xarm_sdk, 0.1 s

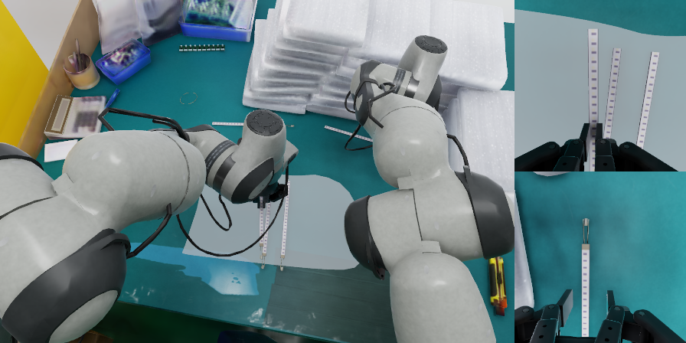R 744 -312 50, -1 0 -100, -98 20 1, 41. L 474 5 58, 0 0 -100, 15 -99 0, 10. Camera 73 -45 954, 48 7 -87, 15 -99 0
right.set_servo_cartesian([744.1, -312.3, 49.6, 179.7, 0.0, -101.8])
right.set_gripper_position(399)
left.set_servo_cartesian([473.9, 5.3, 57.7, 179.8, 0.1, 8.4])
left.set_gripper_position(94)

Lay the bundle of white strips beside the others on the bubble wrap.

right.set_servo_cartesian([744.1, -312.2, 50.3, 179.8, 0.1, -101.7])
right.set_gripper_position(400)
left.set_servo_cartesian([467.0, 4.0, 57.3, 179.9, 0.1, 5.4])
left.set_gripper_position(1)
